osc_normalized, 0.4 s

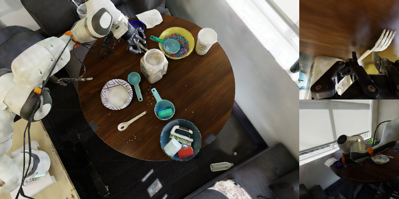R 783 165 20, 37 -53 -76, 83 56 0, 37. Camera 504 -317 968, 16 25 -96, 84 -54 0

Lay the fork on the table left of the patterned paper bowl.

[0.007, -0.008, -0.013, -0.002, 0.001, -0.008, 0.16]
